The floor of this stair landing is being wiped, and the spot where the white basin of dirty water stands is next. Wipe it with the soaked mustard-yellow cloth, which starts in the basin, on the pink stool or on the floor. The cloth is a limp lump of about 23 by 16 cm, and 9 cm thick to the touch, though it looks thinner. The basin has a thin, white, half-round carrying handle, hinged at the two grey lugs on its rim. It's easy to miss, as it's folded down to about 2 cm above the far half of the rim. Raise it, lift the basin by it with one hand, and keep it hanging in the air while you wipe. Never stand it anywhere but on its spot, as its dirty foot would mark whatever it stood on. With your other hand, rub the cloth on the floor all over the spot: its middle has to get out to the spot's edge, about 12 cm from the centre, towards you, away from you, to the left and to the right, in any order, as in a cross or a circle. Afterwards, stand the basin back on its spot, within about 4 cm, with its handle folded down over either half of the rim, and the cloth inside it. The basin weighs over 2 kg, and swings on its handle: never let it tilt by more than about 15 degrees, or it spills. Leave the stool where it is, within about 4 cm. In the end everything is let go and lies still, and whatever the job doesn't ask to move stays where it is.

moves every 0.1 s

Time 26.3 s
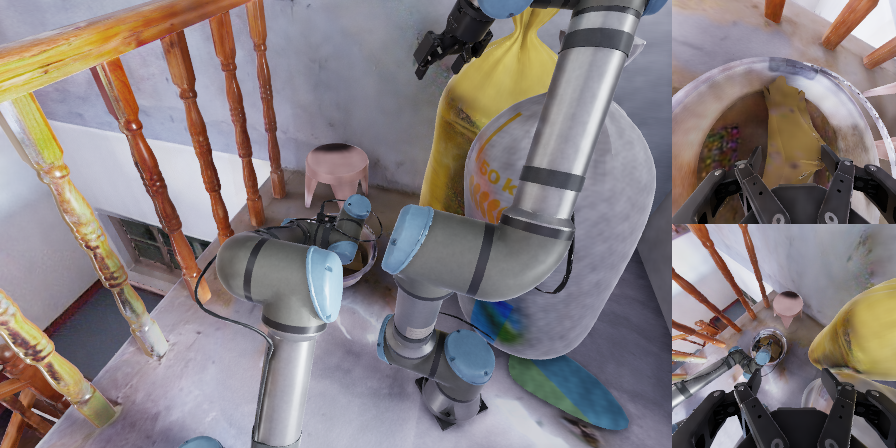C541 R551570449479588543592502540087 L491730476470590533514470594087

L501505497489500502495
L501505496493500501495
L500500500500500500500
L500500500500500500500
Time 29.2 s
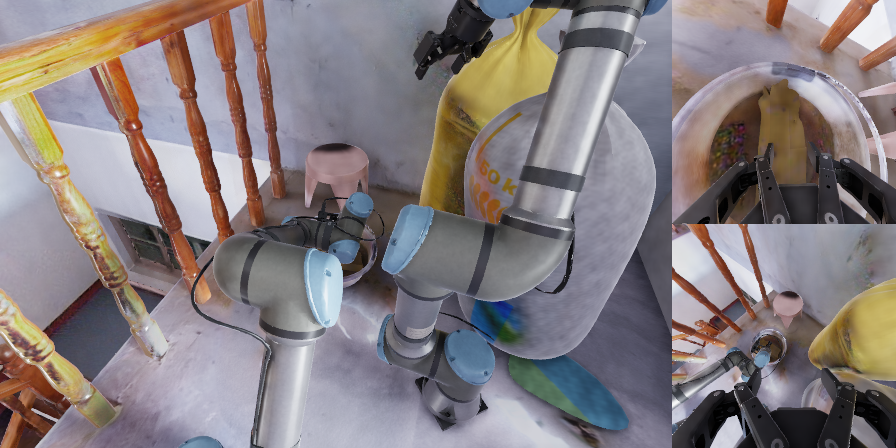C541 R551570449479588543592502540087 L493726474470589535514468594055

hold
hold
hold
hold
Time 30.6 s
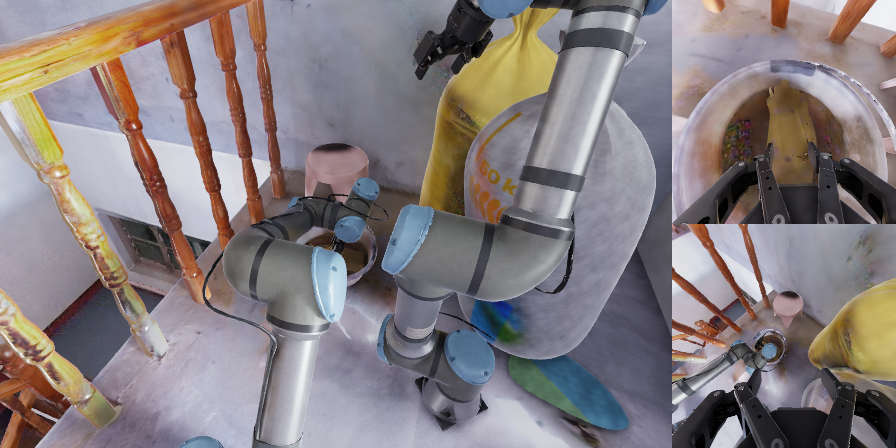C541 R551570449479588543592502540087 L495726474467593517514487598055

L500500500500500500500
L499500499
hold
hold
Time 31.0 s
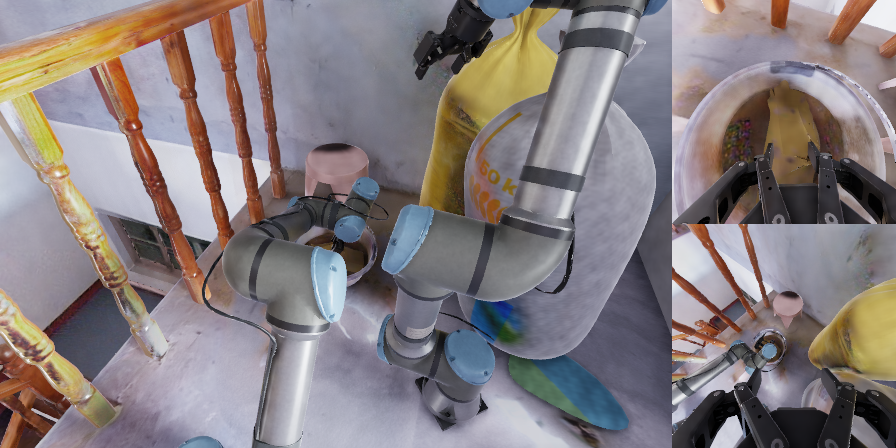C541 R551570449479588543592502540087 L495725474467593518514486598055

hold
hold
hold
hold
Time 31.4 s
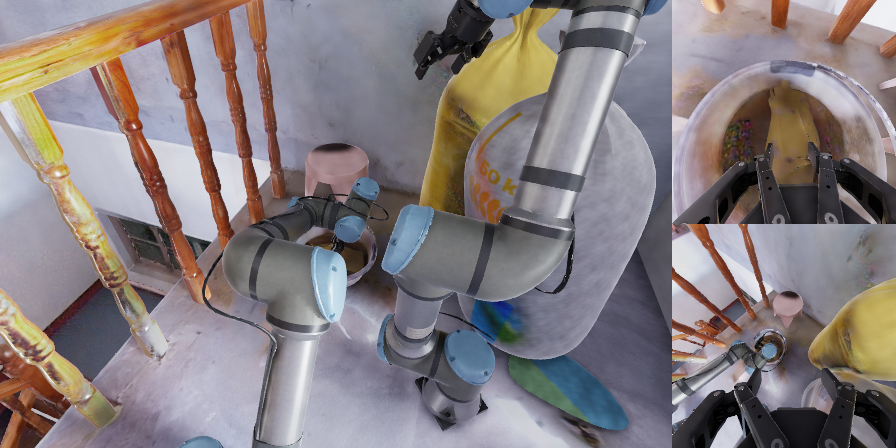C541 R551570449479588543592502540087 L495726474467593517514486598055

hold
hold
hold
L500493500500500500507
L500485500500500500507
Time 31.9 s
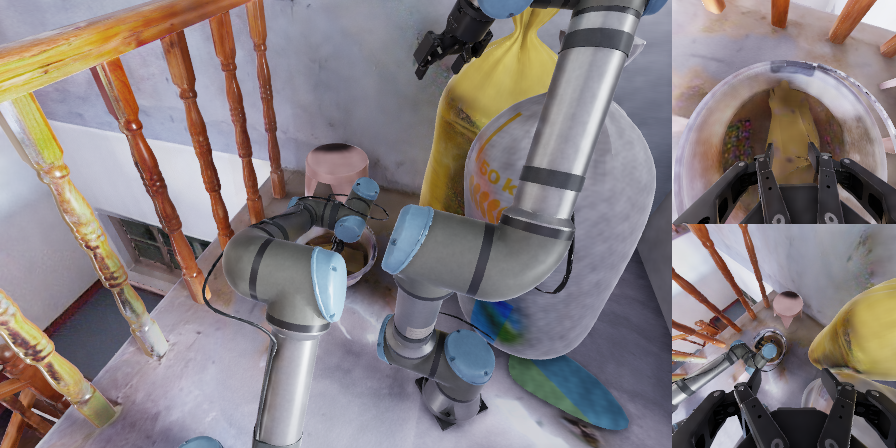C541 R551570449479588543592502540087 L495726474467593517514487598055

L501481506495500500533
L502480512490500500526
L501489511492500500525
L500496504496500500513
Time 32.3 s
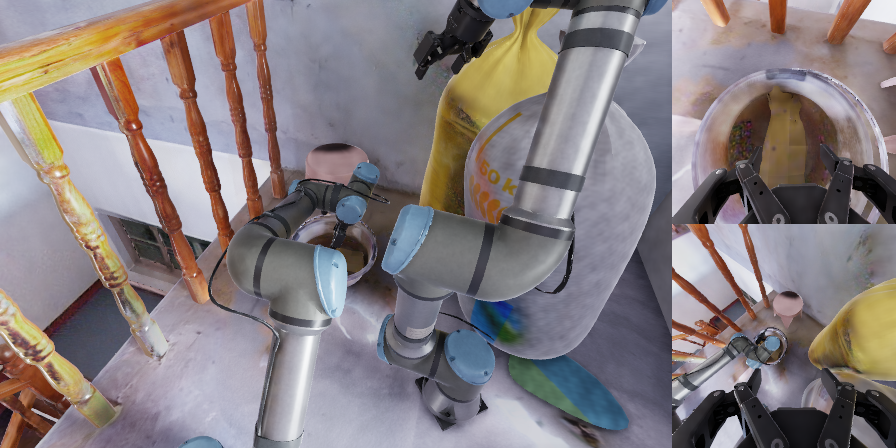C541 R551570449479588543592502540087 L495720476467594509514496599087

hold
L500497501
hold
hold
L499500501502500500500
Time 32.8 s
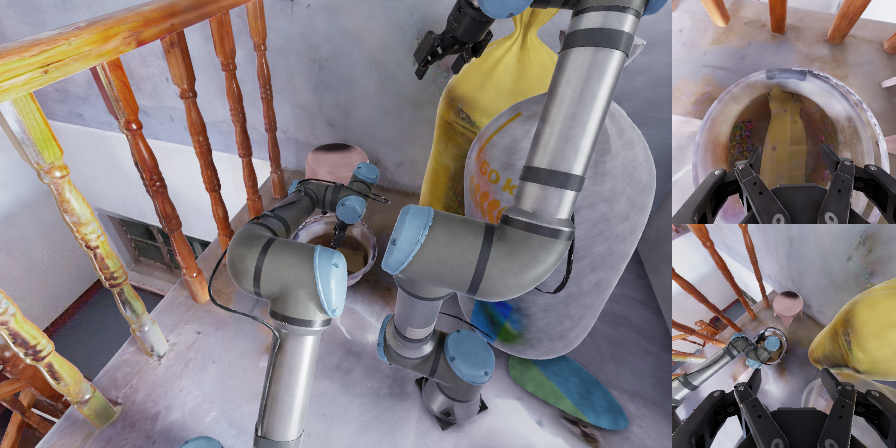C541 R551570449479588543592502540087 L495720477467594509514496599088

L499501500504500500500
L499502499505500500500
L500500499505500499500
L501501499505500499500
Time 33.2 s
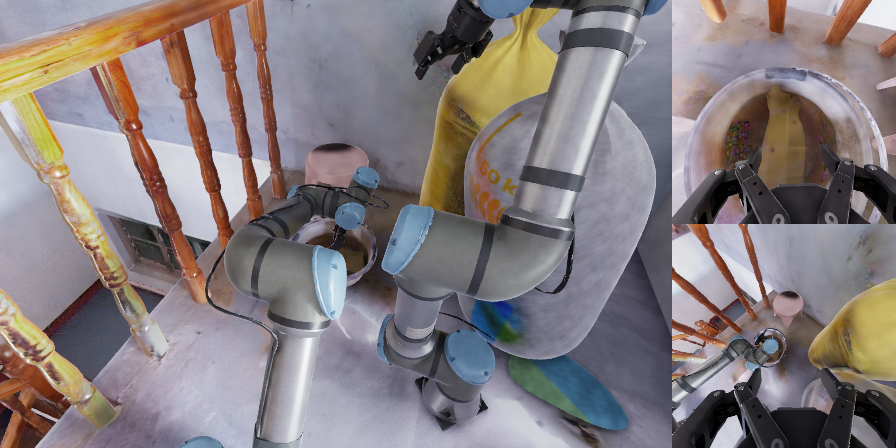C541 R551570449479588543592502540087 L495721476467594514514490599088

L500500499505500499500
L500500499505500500500
L500500499505500500500
L501501499505500499500
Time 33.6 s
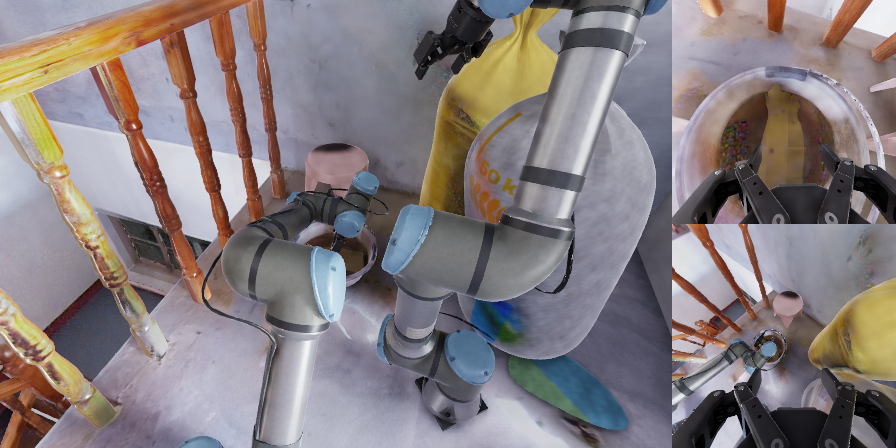C541 R551570449479588543592502540087 L495722476468593520514484598088

L501500499504500499500
L501500499504500499500
L500500500504500500500
L500501500505500499500
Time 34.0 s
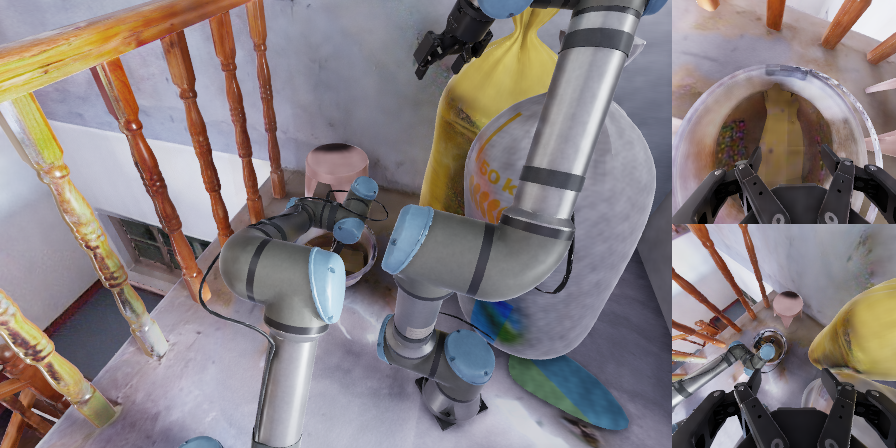C541 R551570449479588543592502540087 L495723476469592524514479597088

L500501500505500499500
L501501499505500499500
L500500499504500500500
L501500499505500500500
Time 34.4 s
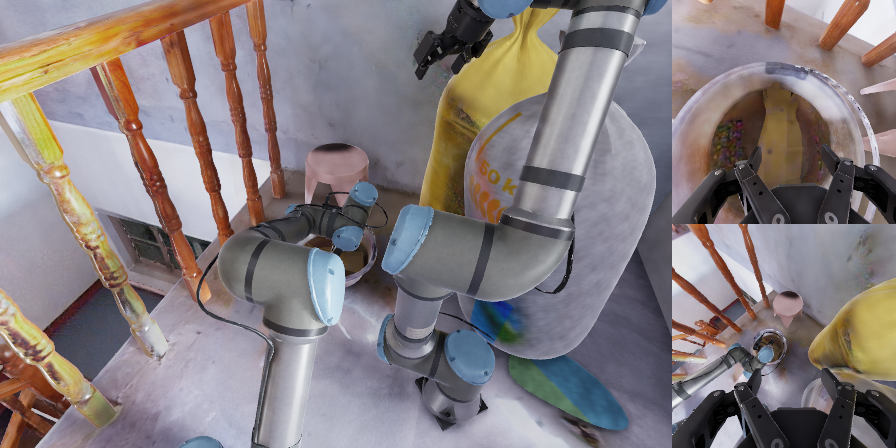C541 R551570449479588543592502540087 L495724476469591529514474595088

L500500499505500499500
L501501499505500499500
L500501500503500499500
hold
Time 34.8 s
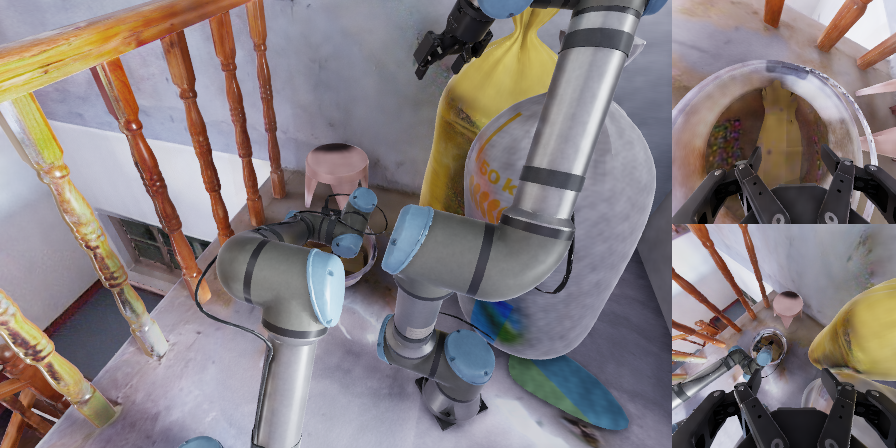C541 R551570449479588543592502540087 L495724476470589534513469594088

L500501500502500500500
L500502500
L500502500503500500500
L501501500
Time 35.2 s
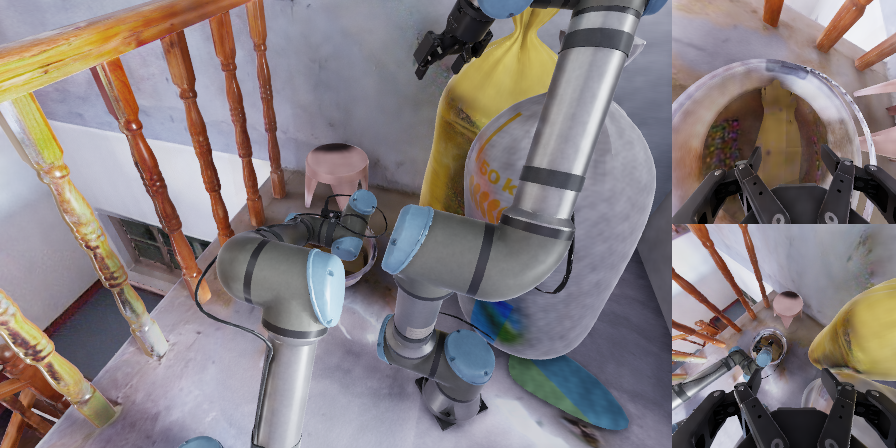C541 R551570449479588543592502540087 L495725476470588536513466593088

L501503499502500500500
L501502500502500500500
L500503500
L500502500502500499500
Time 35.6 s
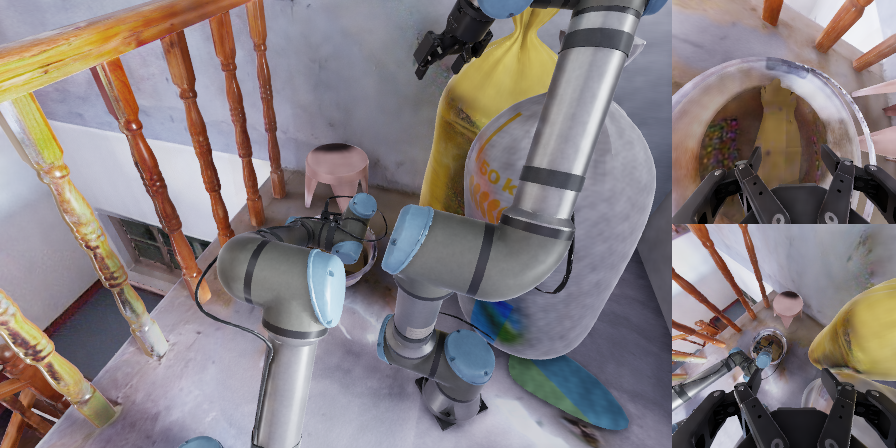C541 R551570449479588543592502540087 L495726476471588538513464592088

L500503500
L500503500
L500501501
L500503501
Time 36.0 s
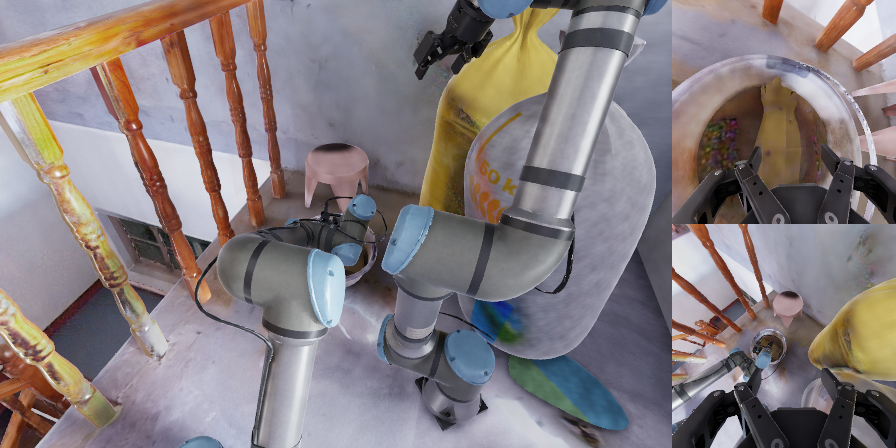C541 R551570449479588543592502540087 L495726476471587539513463592088

L501503501
L501503501
L501502502
L500503502
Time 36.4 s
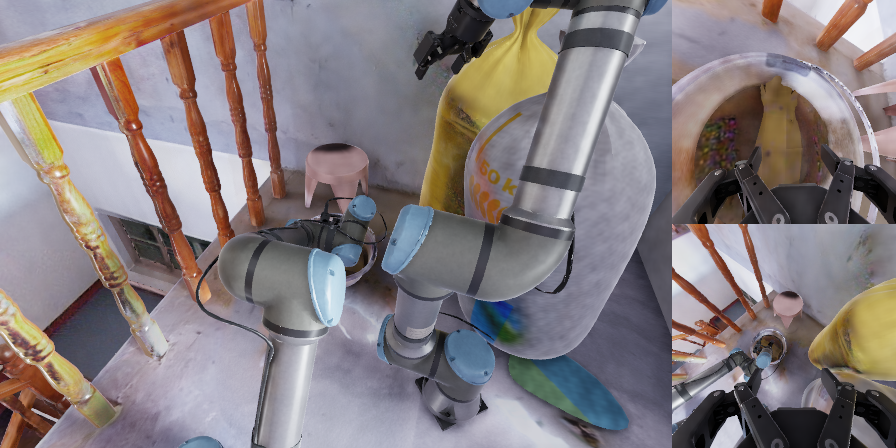C541 R551570449479588543592502540087 L495728477471587539513463592088

L500503502
L500503501
L501503501
L501502501
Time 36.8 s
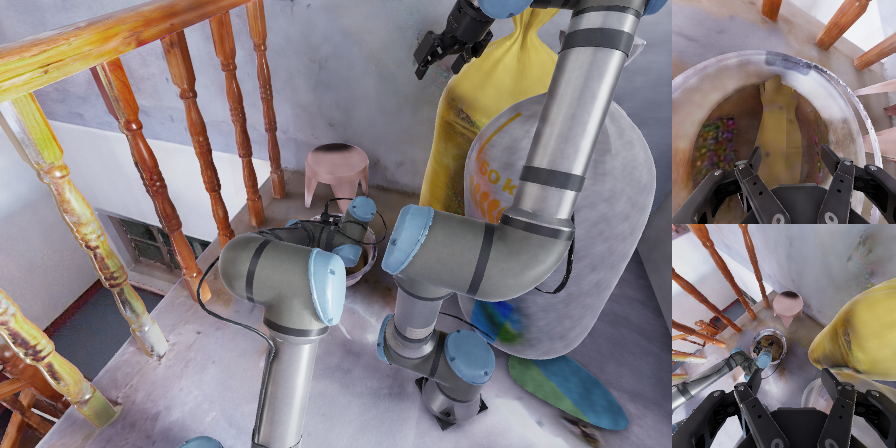C541 R551570449479588543592502540087 L495729477471587539513463592088

L501501502
L501500502
L501501503
L501501503
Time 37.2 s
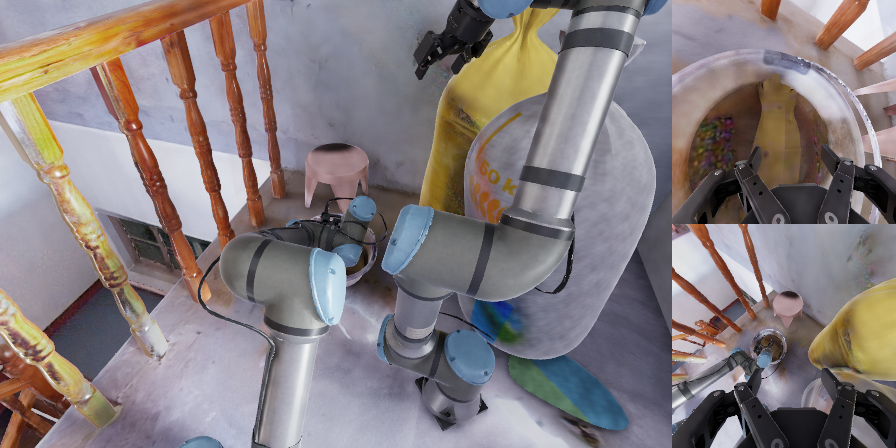C541 R551570449479588543592502540087 L495729478471587539513463592088

L501501503
L500500503
L500501503
L500501503
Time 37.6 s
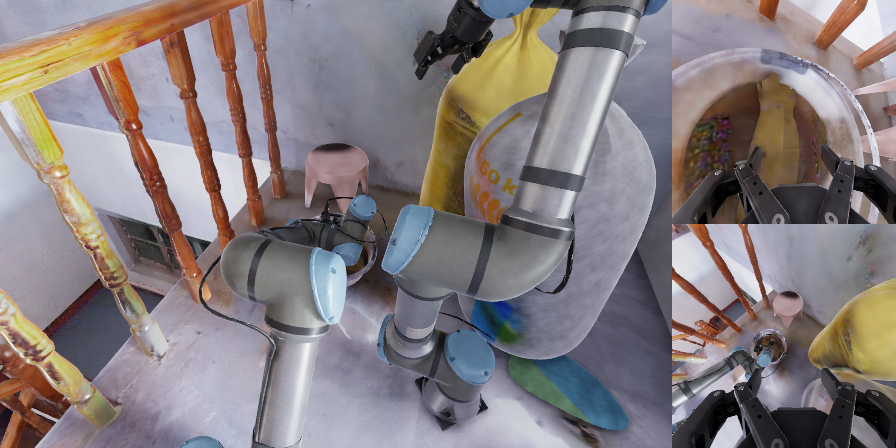C541 R551570449479588543592502540087 L495729479471587539513463592088

L501501503
L501500503
L501500503
L500501503
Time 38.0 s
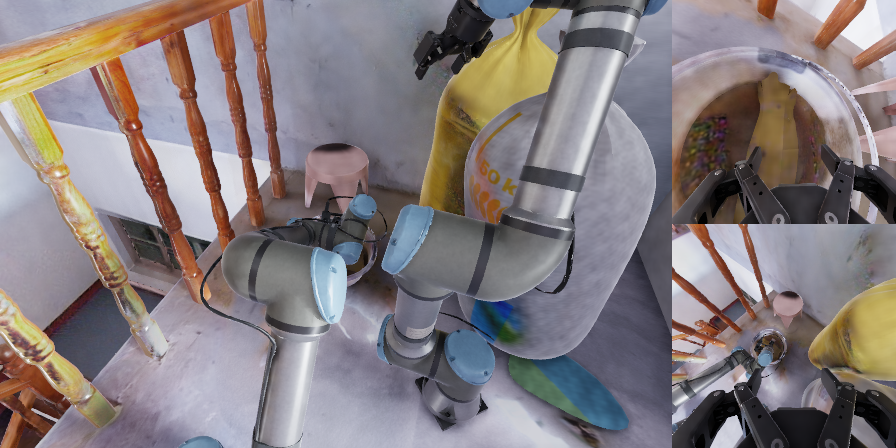C541 R551570449479588543592502540087 L496729480471587539513463592088

L500501503
L500501503
L501500503
hold
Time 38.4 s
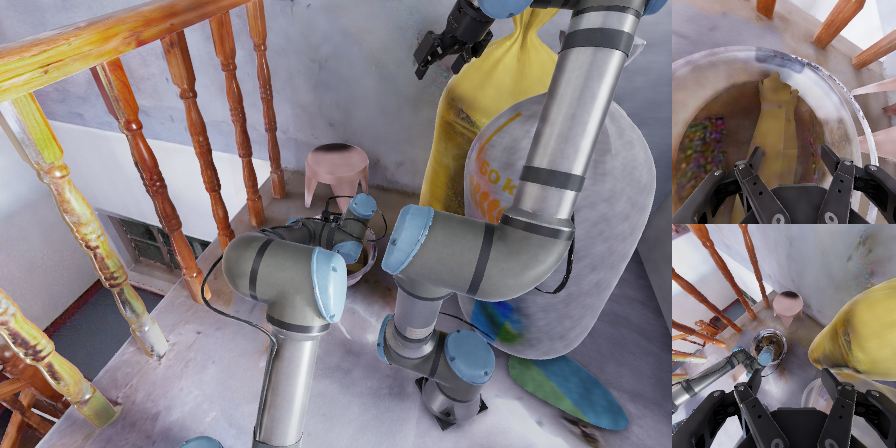C541 R551570449479588543592502540087 L496729481471587539513463592088

L501500502
L501500502
L501500503
L501500503
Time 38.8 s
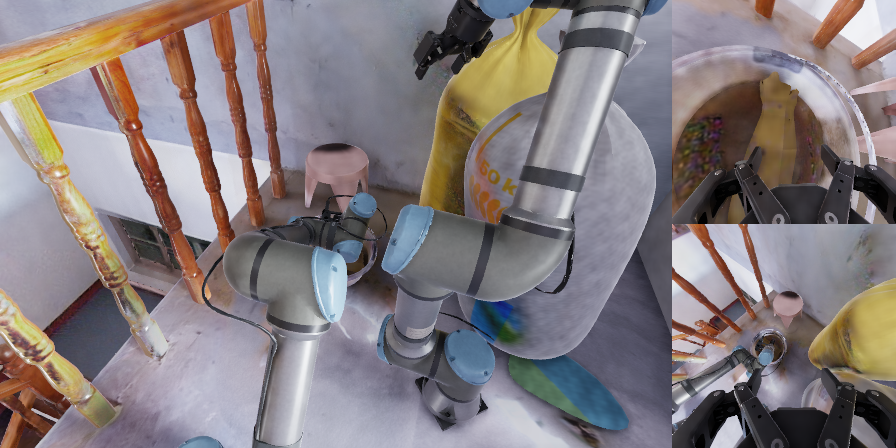C541 R551570449479588543592502540087 L496729482471587539513463592088

L501500503
L501500503
L501500503
L501500503
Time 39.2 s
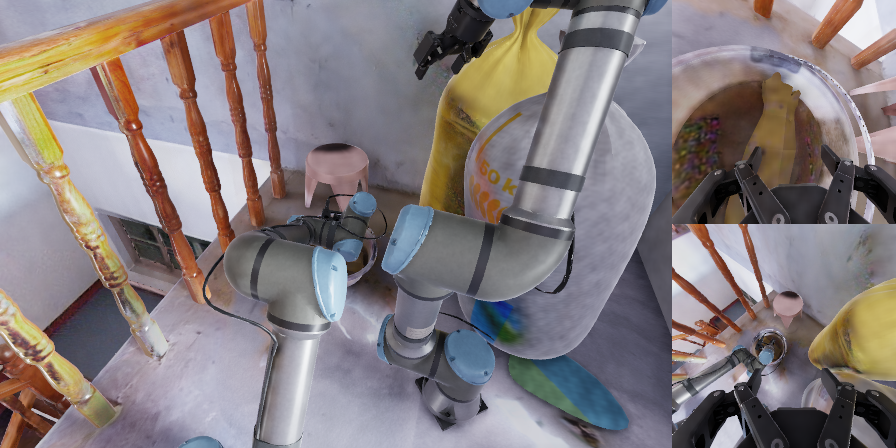C541 R551570449479588543592502540087 L496729483471587539513463592088

L500500500
L500500500
hold
hold
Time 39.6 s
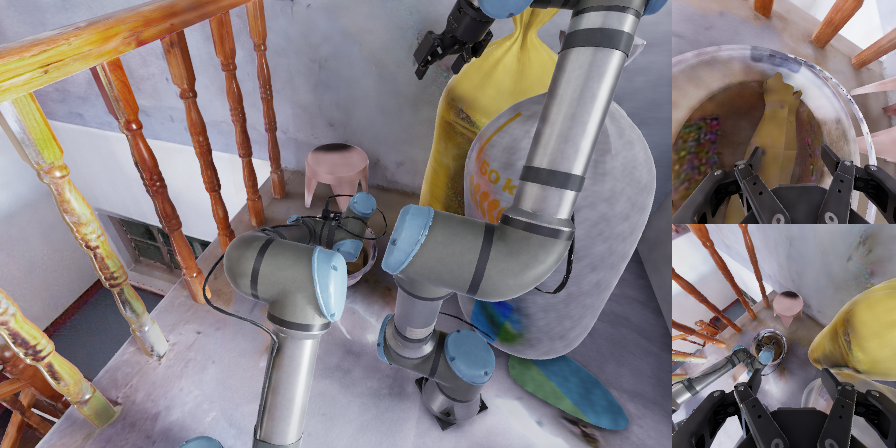C541 R551570449479588543592502540087 L496729482471587539513463592088

hold
L501497497500501500467
L501496494500502500467
L501496491499502500468
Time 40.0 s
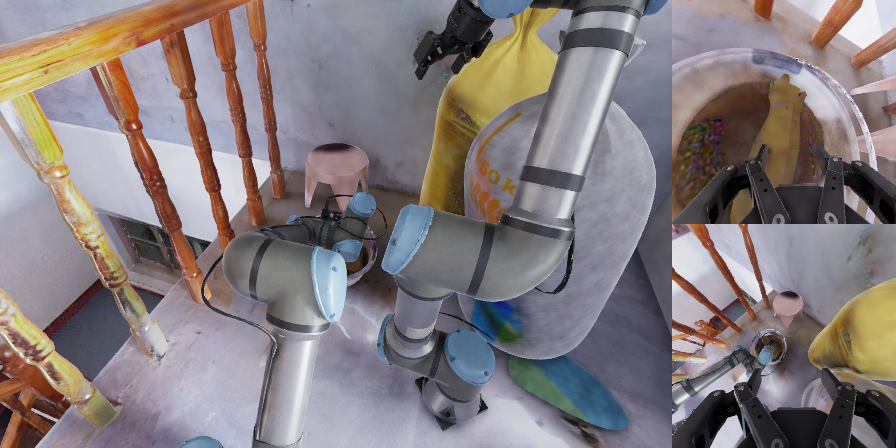C541 R551570449479588543592502540087 L495728481471587539514464592066

L502497491499502500483
L502499491499502500493
L501498489
L501498489499503500500
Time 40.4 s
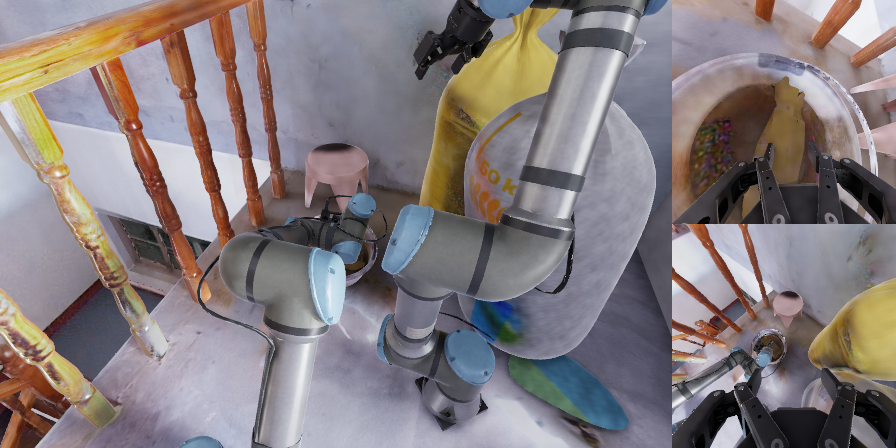C541 R551570449479588543592502540087 L495727478472588539516464592055

L500499492496504501495
L500501496493505501495
L500503497488505502494
L500505498487504503500
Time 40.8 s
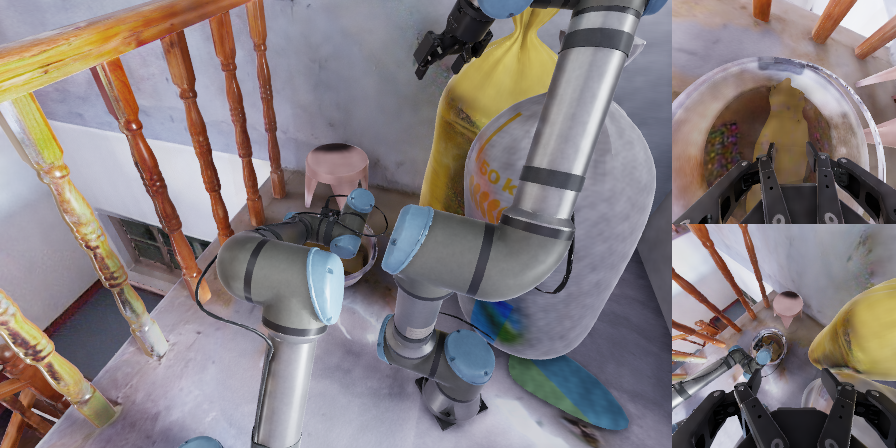C541 R551570449479588543592502540087 L495726477472591532522473594049

L500506499489503503500
L500507498491502502500
L500500500500500500500
L500500500500500500500
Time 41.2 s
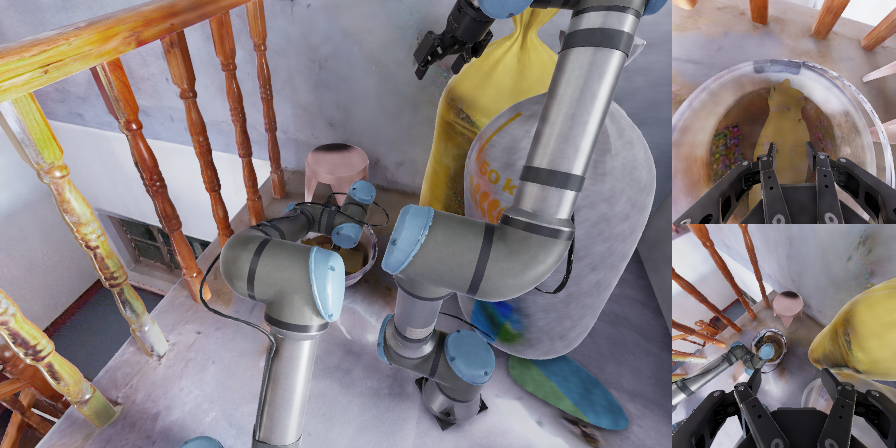C541 R551570449479588543592502540087 L495726477471592527524480595049

L500500499
hold
hold
hold
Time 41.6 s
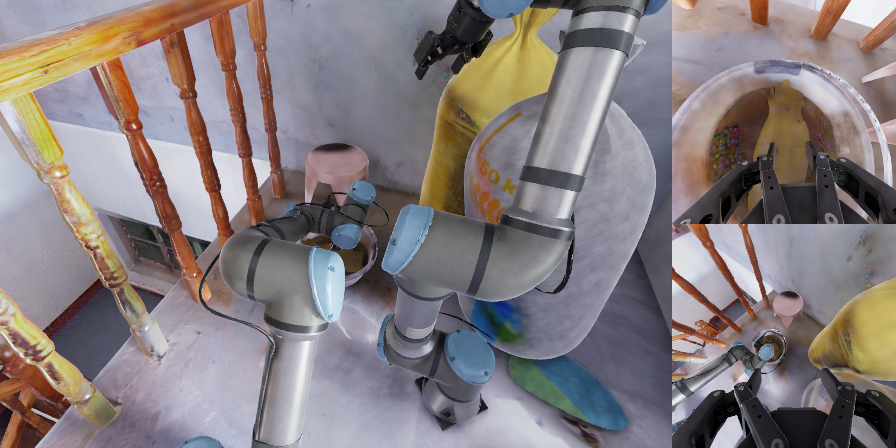C541 R551570449479588543592502540087 L495726477471592527524480595048

hold
hold
hold
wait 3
L500500501505501499515
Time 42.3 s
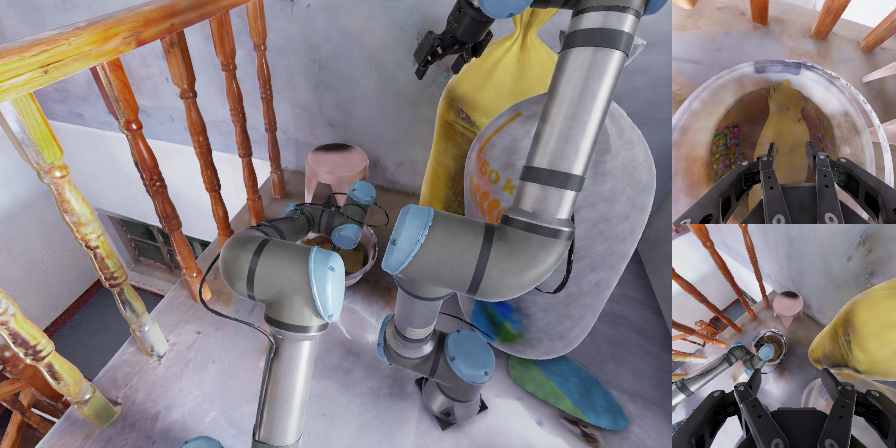C541 R551570449479588543592502540087 L495726477471592527524480595049

L501499502510501497515
L501497502512502496514
L501496503509501497518
L500497503505501499516
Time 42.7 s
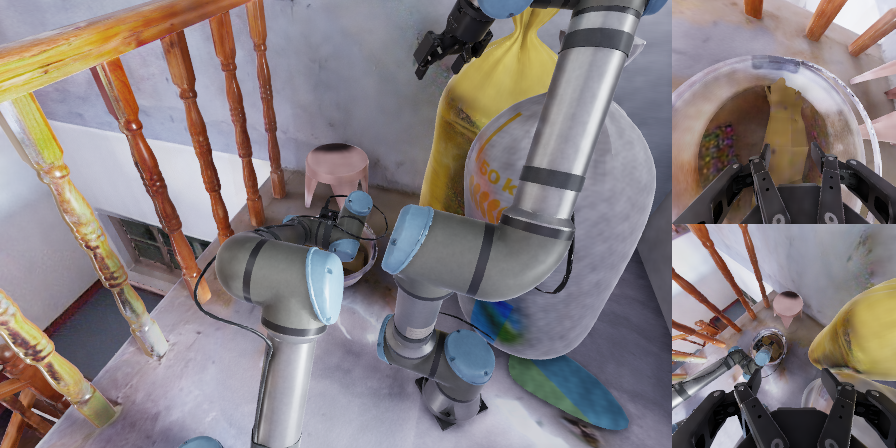C541 R551570449479588543592502540087 L496727478475589538525468591070

L500498503503500500514
L500499503503500500500
L500500503
L499501502503500499500
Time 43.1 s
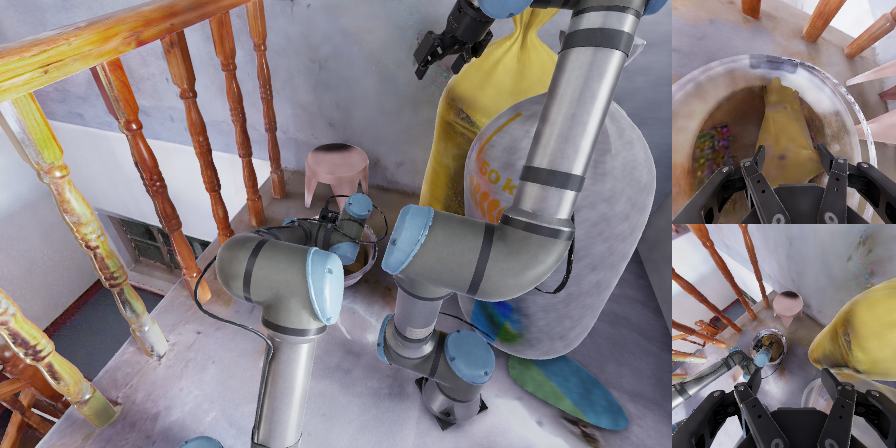C541 R551570449479588543592502540087 L496727479475588541525465590079

L500501502
L500501502503500499500
L500499504
L499501503503500499500
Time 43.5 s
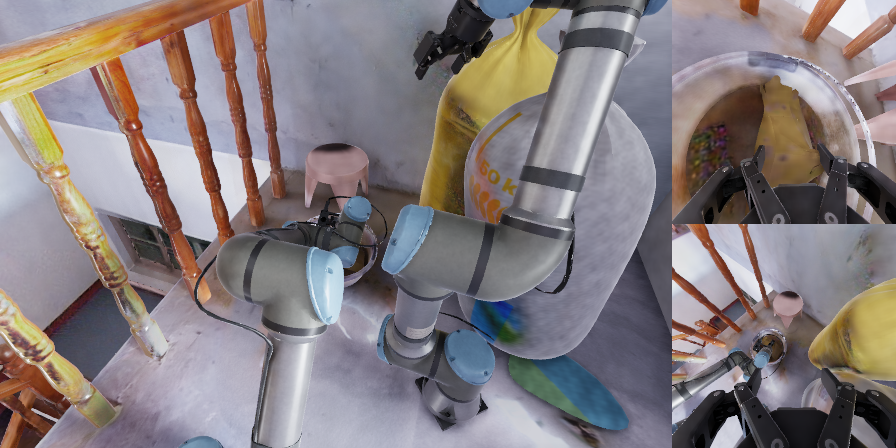C541 R551570449479588543592502540087 L496728479476587543525462589079

L499501503503501499500
L499500503503501499500
L500500503
L500500502
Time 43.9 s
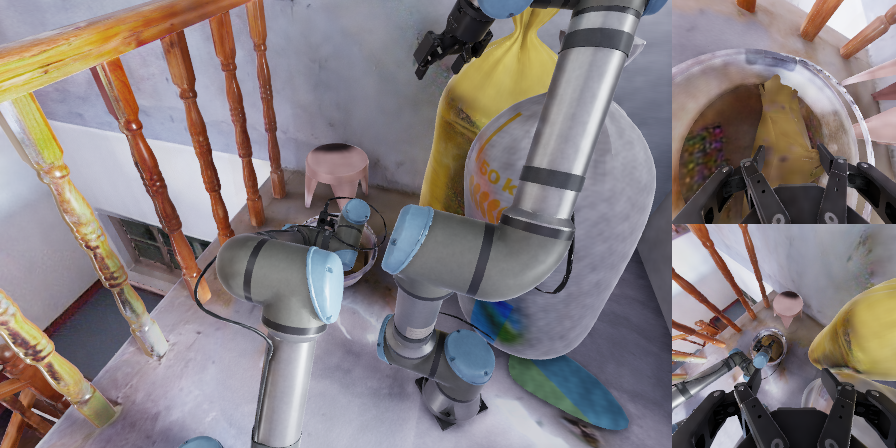C541 R551570449479588543592502540087 L496728480478586545525460588079

L500501502
L500500503
L500501503
L500501503
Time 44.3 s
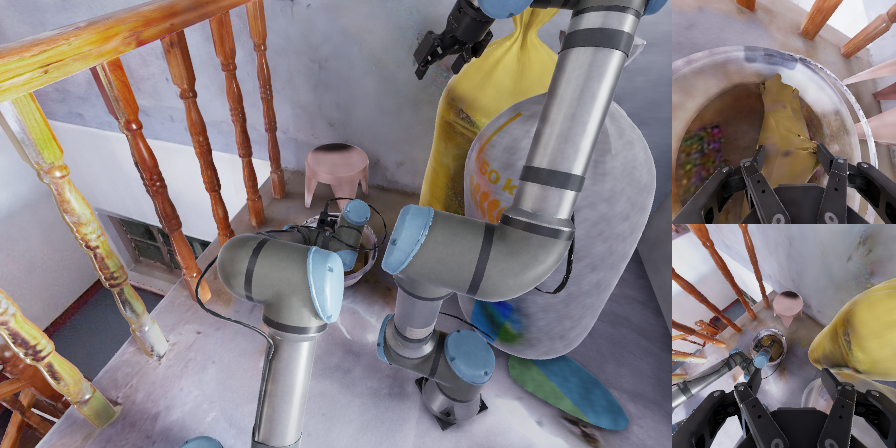C541 R551570449479588543592502540087 L496729480478586545525460588079

L500501503
L500500503
L500499503
L501498503
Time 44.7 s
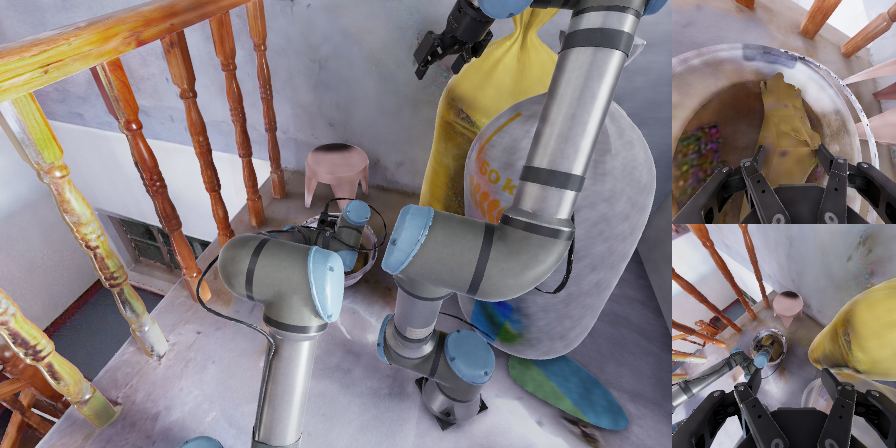C541 R551570449479588543592502540087 L496730481478586546525460588079

L501498504
L501499504
L500499504
L500498504
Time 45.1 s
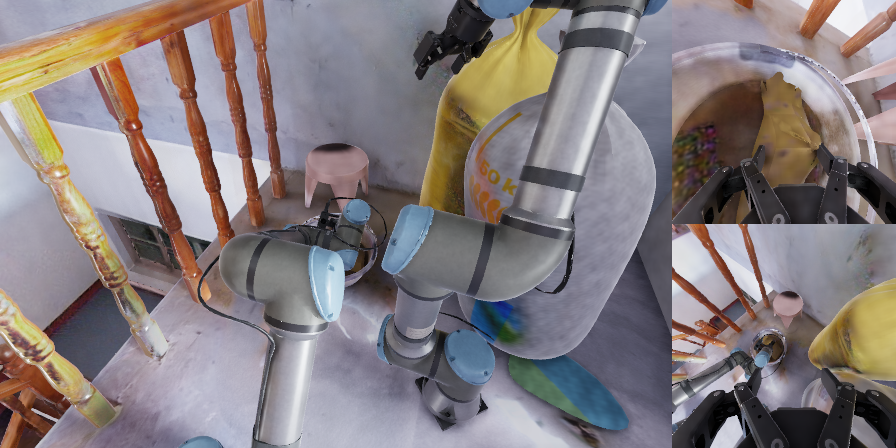C541 R551570449479588543592502540087 L497730482478586546525460588079

L500498504
L501498504
L501499504
L501498504
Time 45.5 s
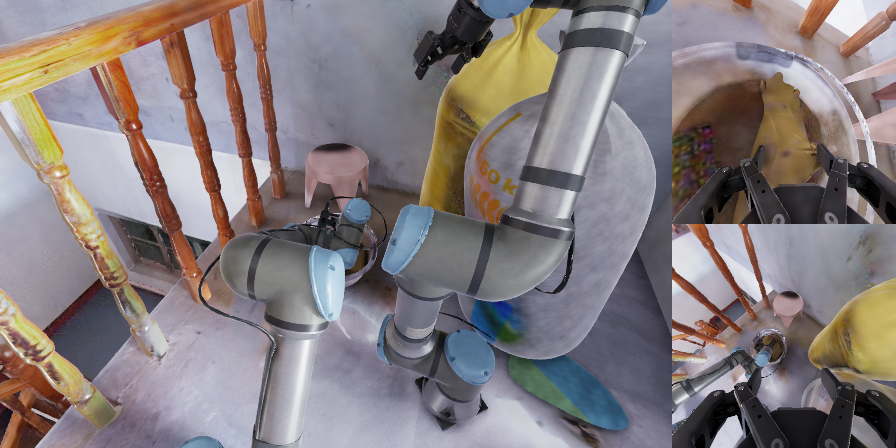C541 R551570449479588543592502540087 L497730483477586545525460588079

L501498504
L501498504
L501498504
L500498503
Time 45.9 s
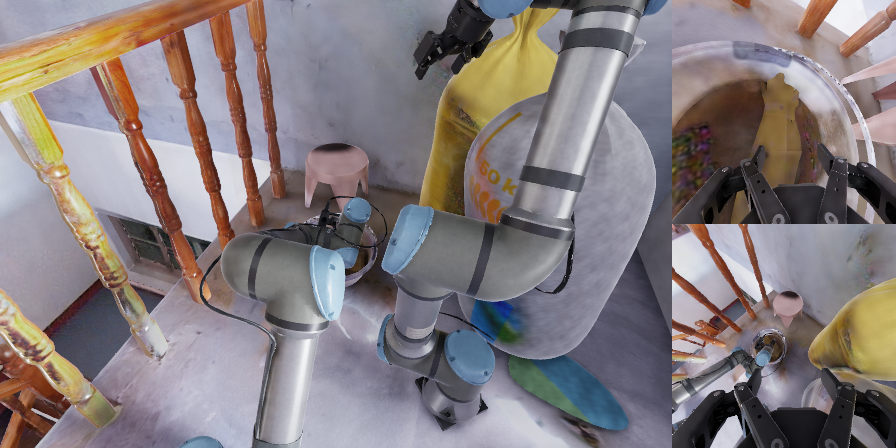C541 R551570449479588543592502540087 L497730483477586545525460588079

L500498502
L500498502
L500498502
L500498502
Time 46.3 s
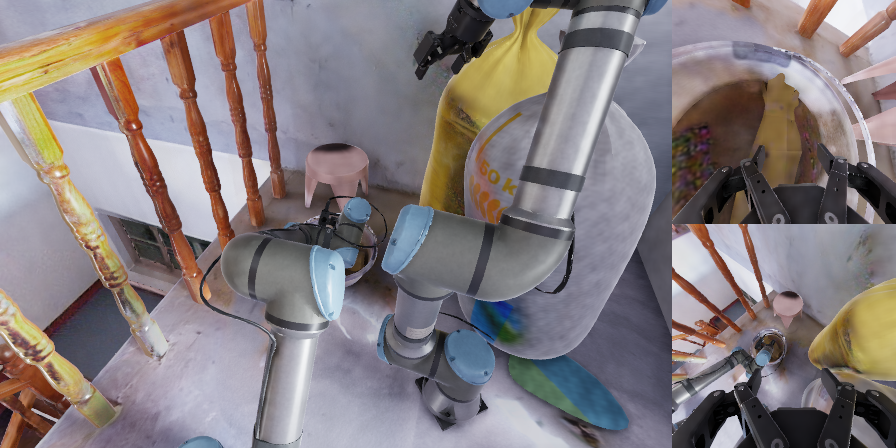C541 R551570449479588543592502540087 L497730483477586545525460588079

L500498502
L500498502
L501498502
L501498502
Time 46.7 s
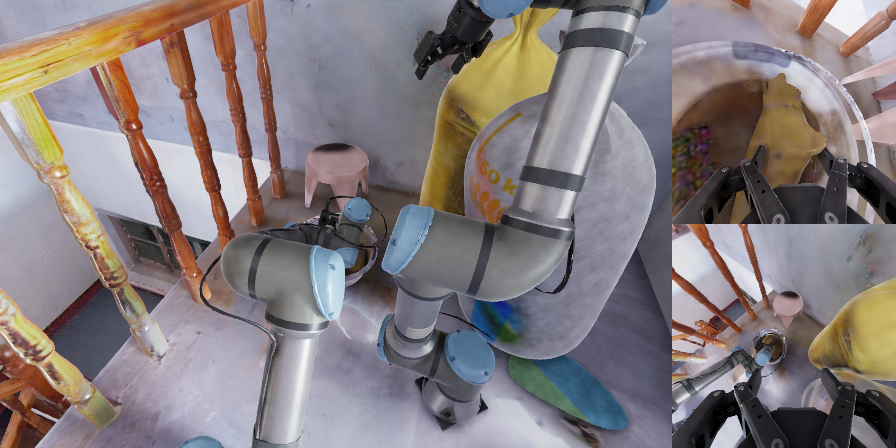C541 R551570449479588543592502540087 L497730484477586545525460588079

L501498502
L500497501
L500497501
L500497502
L501497502
L501497502
L501497502
L500497502
L500497501
L501497501
L501497501
L501497502
L501497502
L500497502
L500497501
L500497501
L500497501
L501497502
L501497502
L501497502
L500497501
L500497501
L500495498501498500509
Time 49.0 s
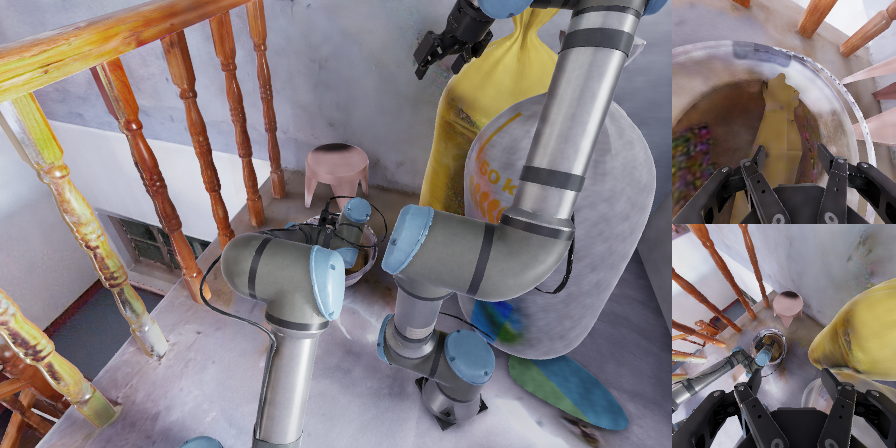C541 R551570449479588543592502540087 L497730483477586545525460588079

L499493495502497500509
L498491493502496500508
L498492494
L498494494501498500500
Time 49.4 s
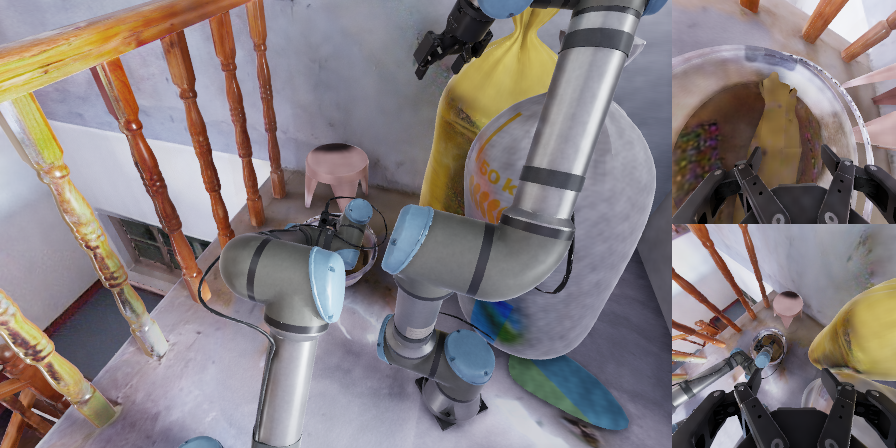C541 R551570449479588543592502540087 L496729481476586545522459589088

L499496494
L498495494501498500500
L499495495
L499495496
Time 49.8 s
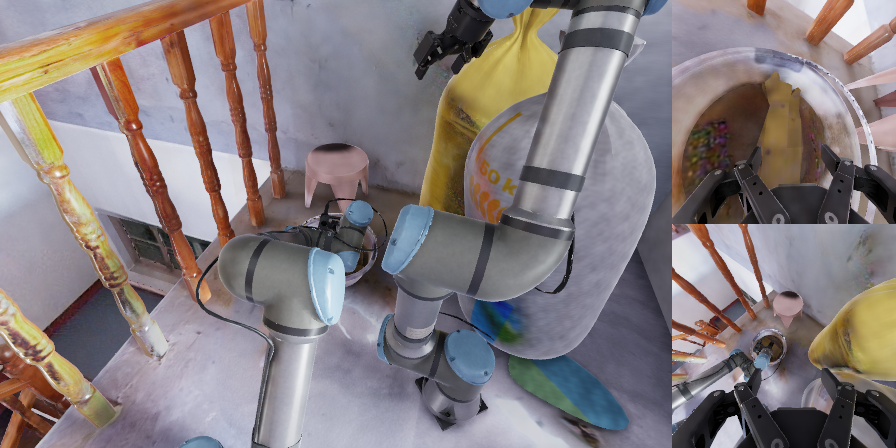C541 R551570449479588543592502540087 L496729478475586545520459589088

L499495497500499500500
L499495498
L499496498
L499495498
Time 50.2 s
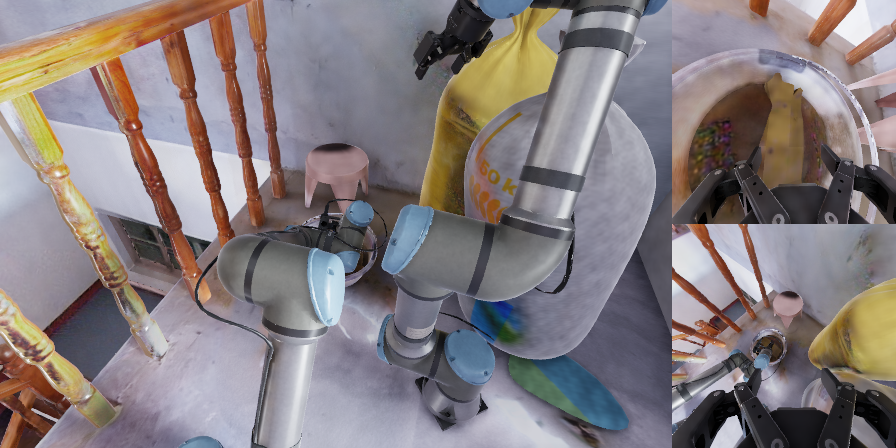C541 R551570449479588543592502540087 L496728477474586544520460589088

L499495497501499500500
L499495498
L499496498
L499496498501499500500
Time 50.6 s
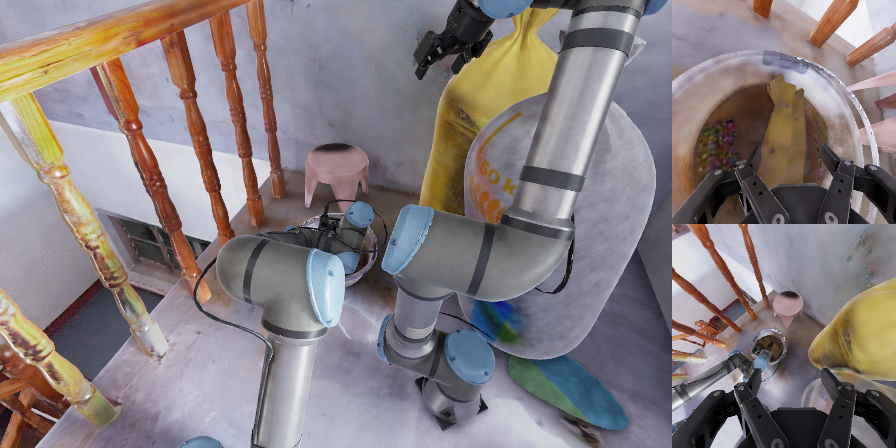C541 R551570449479588543592502540087 L496728476474586544519460590088

L499496498
L499495499
L499496499501499499500
L499495498
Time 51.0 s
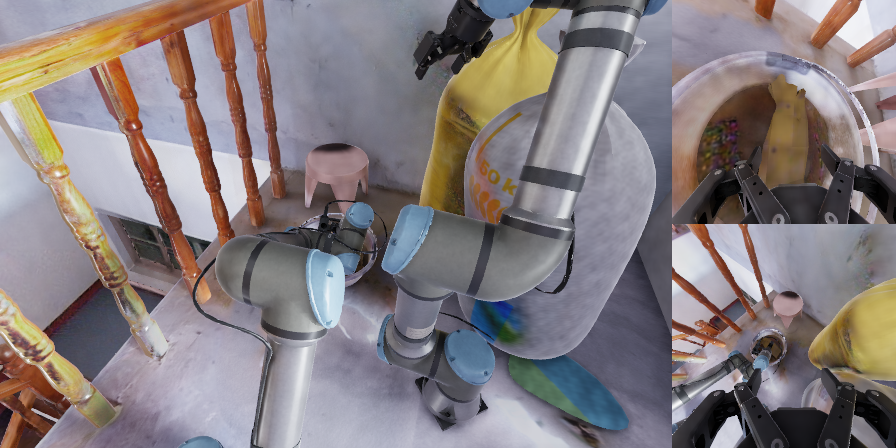C541 R551570449479588543592502540087 L495728475474586544518459590088

L499496498
L499496498
L499496499500499500500
L499496499
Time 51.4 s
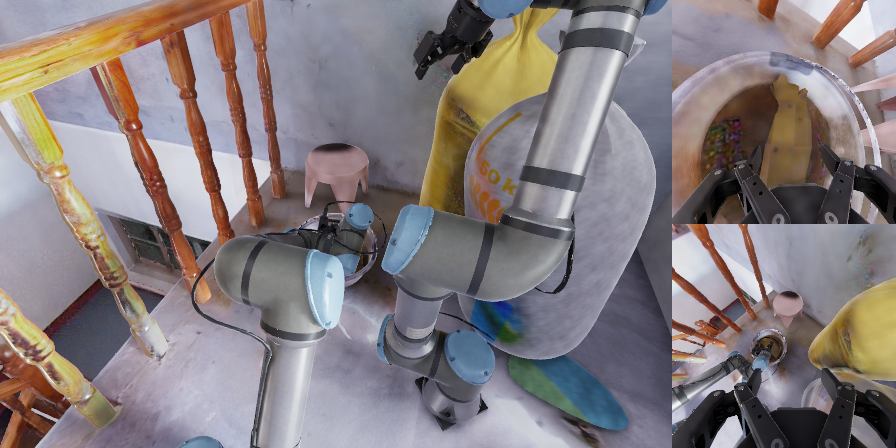C541 R551570449479588543592502540087 L495728474474586544517459590088

L499496500
L500495501
L500496501
L500496501
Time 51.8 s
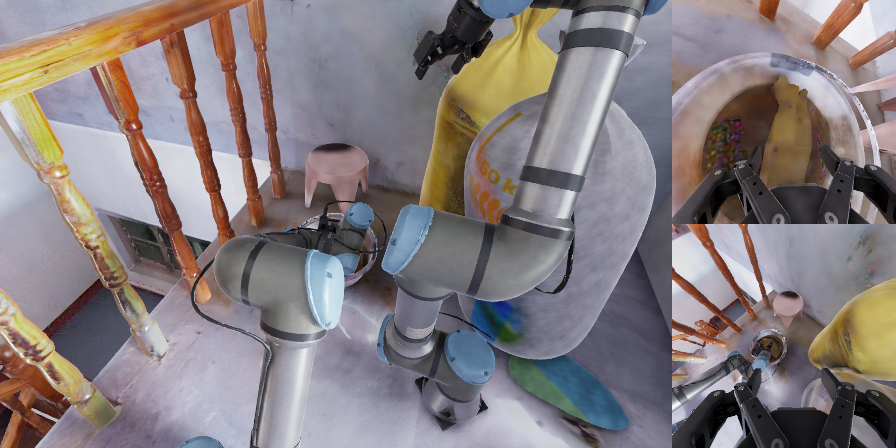C541 R551570449479588543592502540087 L495728474474586544517459590088

L500497501
L500498501
hold
hold
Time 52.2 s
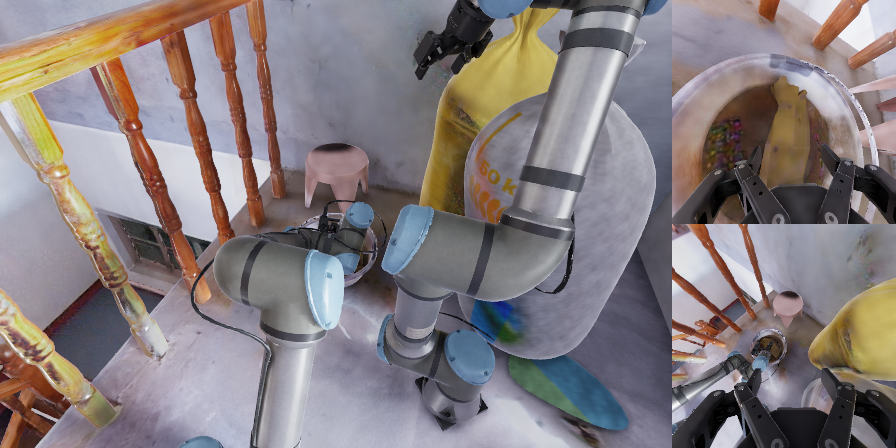C541 R551570449479588543592502540087 L495727474474586544516459590088

hold
hold
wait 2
L500500501
L500500502499501501500
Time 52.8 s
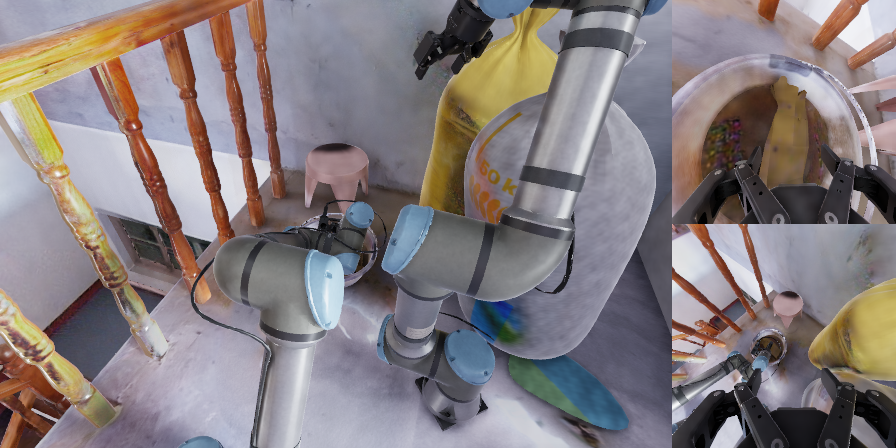C541 R551570449479588543592502540087 L495727474474586544517459590088

L500501503498501501500
L500503502497501501500
L500505501497501500500
L500505501497501500500
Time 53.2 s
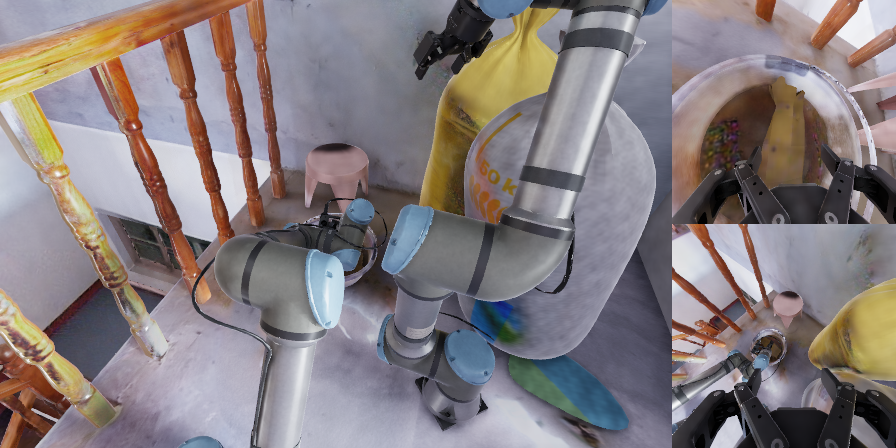C541 R551570449479588543592502540087 L495727475474587542518461590088

L500505502497501501500
L500504502497501501500
L500504502497501501500
L500504502497501500500
